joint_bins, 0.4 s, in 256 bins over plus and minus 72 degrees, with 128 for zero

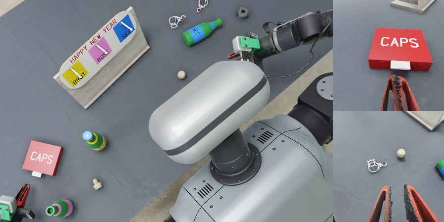R joints 14 81 -23 -36 -31 15, 243 -270 195, 41 57 -71, 81 -59 0, 13. L joints 8 105 -101 74 -44 -41, 373 460 50, 58 -71 -39, -77 -63 0, 0. Camera 90 121 1064, 18 -15 -97, -64 -76 0

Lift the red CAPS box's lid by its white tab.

128 128 128 128 128 128 36 128 129 126 128 126 128 0
